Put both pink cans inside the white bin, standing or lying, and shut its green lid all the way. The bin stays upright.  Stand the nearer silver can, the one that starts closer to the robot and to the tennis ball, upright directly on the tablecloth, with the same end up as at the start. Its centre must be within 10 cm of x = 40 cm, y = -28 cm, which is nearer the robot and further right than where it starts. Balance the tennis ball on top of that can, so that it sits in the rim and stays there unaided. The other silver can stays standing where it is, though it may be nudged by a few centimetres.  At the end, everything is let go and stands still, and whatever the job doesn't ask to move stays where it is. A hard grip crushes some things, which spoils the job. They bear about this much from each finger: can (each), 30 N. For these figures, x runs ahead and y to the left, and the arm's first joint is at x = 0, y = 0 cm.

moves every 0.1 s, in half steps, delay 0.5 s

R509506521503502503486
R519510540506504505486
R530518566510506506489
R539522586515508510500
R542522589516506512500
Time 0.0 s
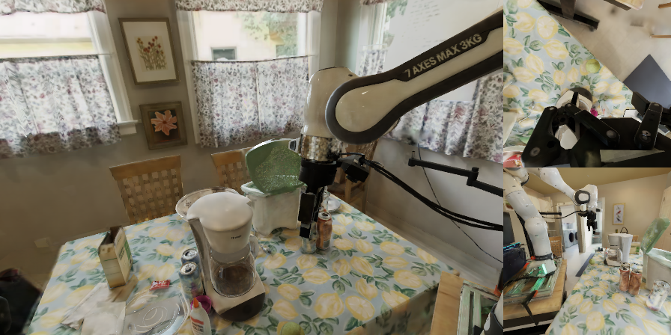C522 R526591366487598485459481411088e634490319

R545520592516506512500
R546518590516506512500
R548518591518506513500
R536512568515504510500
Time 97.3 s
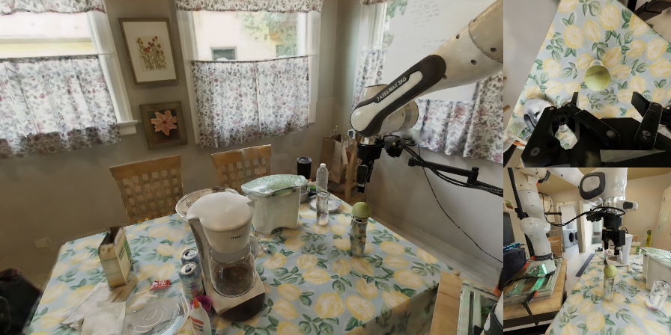C522 R593608444500600499443499418088e622490341

R497502497
hold
hold
hold
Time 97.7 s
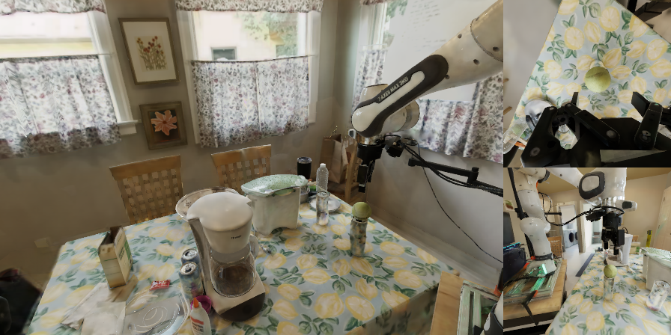C522 R593608444501600499442500418088e623490341

R499500504
R502500504
R502500504
R502500504
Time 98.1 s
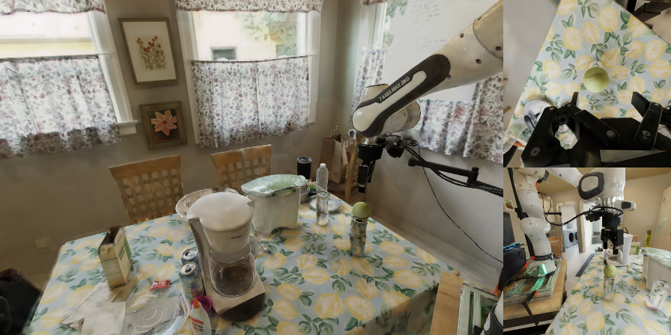C522 R593608443500600499443500418088e623490340

R502500504
R502500504
R502500504
R502500504
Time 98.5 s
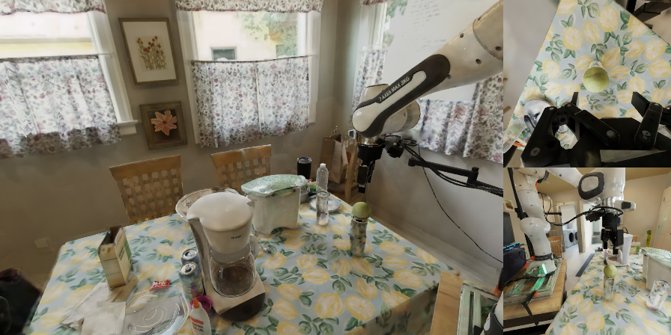C522 R593608443500600499443500418088e623490340

R499500504
R499500504
R499500504
R499500504
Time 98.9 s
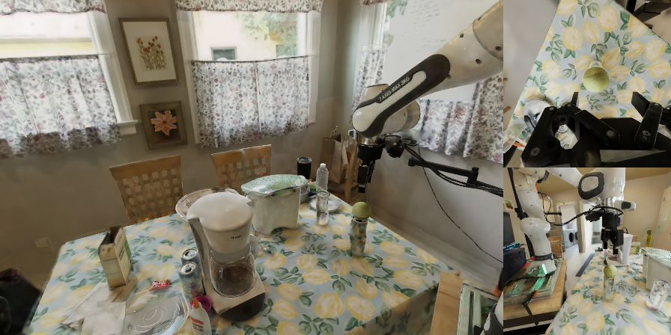C522 R593608443500600499443500418088e623490340

R499500504
R499500504
hold
hold
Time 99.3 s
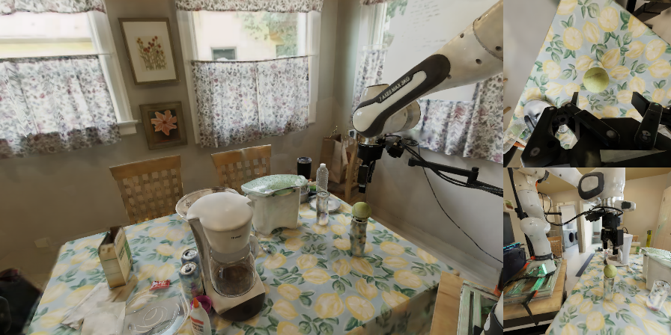C522 R593608443500600499443500418088e623490340

done
